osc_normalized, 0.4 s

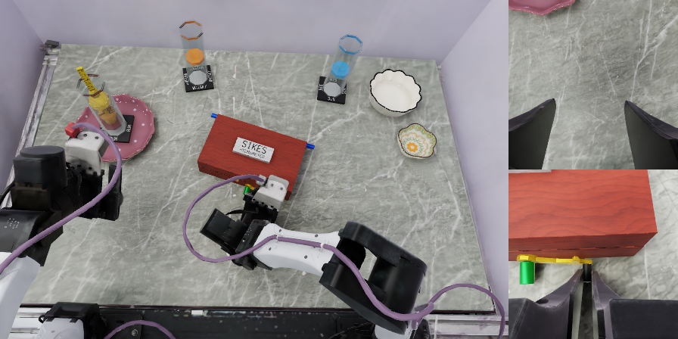R 293 -55 19, 85 -32 -42, -35 -94 0, 8. L 252 283 155, 63 -12 -76, -18 -98 0, 69. Camera 11 12 851, 40 -4 -92, 1 -100 5

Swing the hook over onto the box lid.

[0.000, 0.000, 0.000, 0.000, 0.000, 0.000, 0.87, 0.000, 0.000, 0.000, 0.000, 0.000, 0.000, -0.57]
